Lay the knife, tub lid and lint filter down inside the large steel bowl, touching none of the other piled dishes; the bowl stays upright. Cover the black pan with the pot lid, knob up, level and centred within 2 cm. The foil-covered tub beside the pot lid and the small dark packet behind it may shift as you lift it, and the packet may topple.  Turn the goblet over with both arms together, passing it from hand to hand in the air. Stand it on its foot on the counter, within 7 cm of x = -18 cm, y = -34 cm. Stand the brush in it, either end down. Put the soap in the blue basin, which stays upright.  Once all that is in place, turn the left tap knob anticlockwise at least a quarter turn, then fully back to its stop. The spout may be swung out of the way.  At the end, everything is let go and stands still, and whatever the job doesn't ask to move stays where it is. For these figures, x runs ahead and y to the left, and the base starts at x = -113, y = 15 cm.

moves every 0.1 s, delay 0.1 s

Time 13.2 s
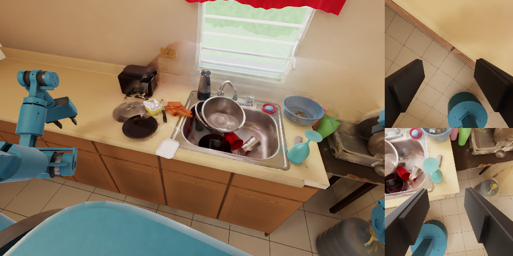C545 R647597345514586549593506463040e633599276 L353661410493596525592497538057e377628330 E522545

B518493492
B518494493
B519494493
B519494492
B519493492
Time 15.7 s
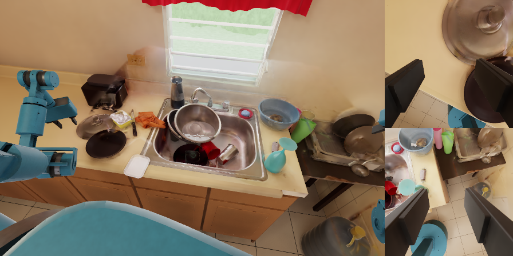C545 R646595347514586549592506462040e631596277 L352659414493596525593497537057e376625334 E522545

B519493492
B518493492
B518493492
B518494492
B518494492
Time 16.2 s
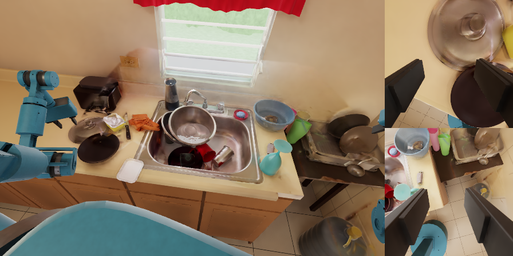C545 R648597347514586549593506463040e634598277 L354661411492596525592497538057e379627332 E522545

B518494492
B518493492
B519493492
B519493493
B519494493
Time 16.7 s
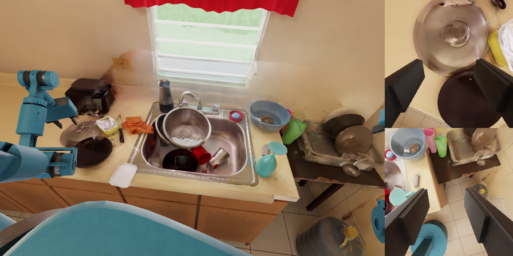C544 R647595348514586549592506462040e632596278 L354659415493596525593497537057e377625335 E522545

B518494492
B518494492
B518494492
B518493492
B518493493
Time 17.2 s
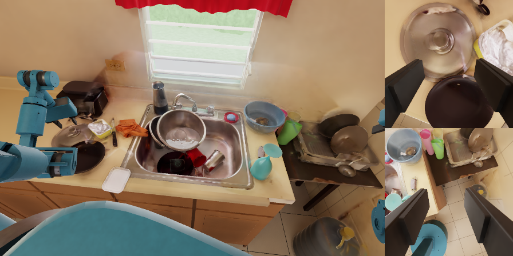C545 R652594344514586549593506463040e638596274 L358658409493596525592497538057e382625329 E522545

B518493493
B514495494
B509497497
B505498498
hold
